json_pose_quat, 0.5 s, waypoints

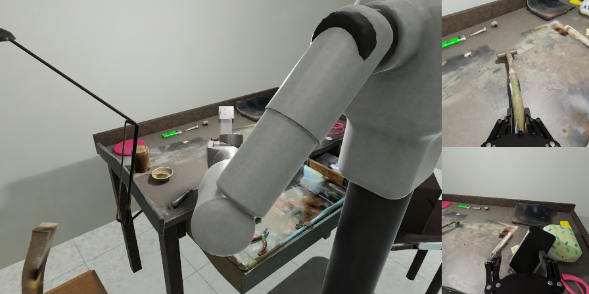R 360 -351 169, 94 21 -28, 22 -98 -1, 70. L 439 101 43, 66 -51 -56, -61 -80 1, 22. Camera -220 626 542, 70 -54 -48, -61 -79 0
{"right": {"position": [0.360, -0.351, 0.169], "rotation": [0.071, -0.796, -0.085, -0.595], "gripper": 0.070}, "left": {"position": [0.439, 0.101, 0.043], "rotation": [0.154, 0.837, -0.280, 0.444], "gripper": 0.022}}

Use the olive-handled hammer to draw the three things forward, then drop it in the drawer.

{"left": {"position": [0.558, 0.147, 0.088], "rotation": [0.128, 0.890, -0.222, 0.376], "gripper": 0.000}}
